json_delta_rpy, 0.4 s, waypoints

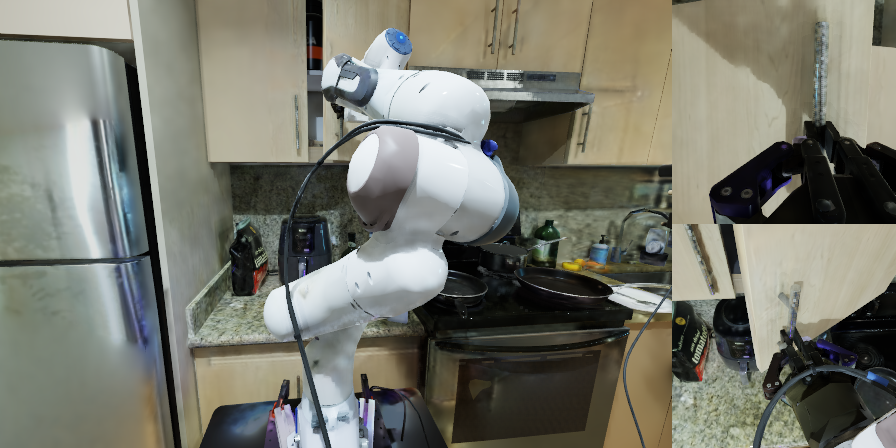R 427 -84 734, 93 24 -26, -25 97 0, 13. Camera -510 38 540, 98 -11 -18, -11 -99 0

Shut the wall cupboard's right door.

{"arm": {"position": {"x": 54.7, "y": 26.5, "z": 0.0}, "rotation": {"roll": 0.1, "pitch": -0.1, "yaw": -6.0}, "grip": 0.00}}
